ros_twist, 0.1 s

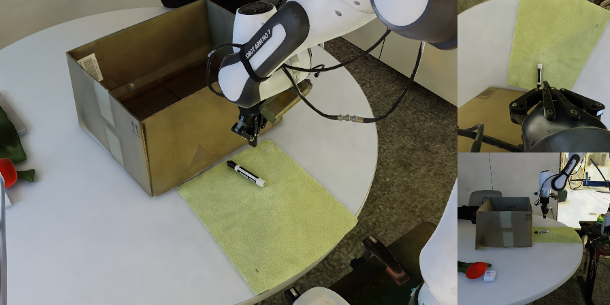R 547 5 143, -1 -2 -100, -30 95 -1, 0. Camera -90 466 881, 61 -37 -70, -53 -85 0

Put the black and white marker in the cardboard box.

twist: {linear: {x: 0.000, y: -0.006, z: -0.110}, angular: {x: 0.01, y: 0.02, z: -0.05}}
gripper: {position: 0.030}
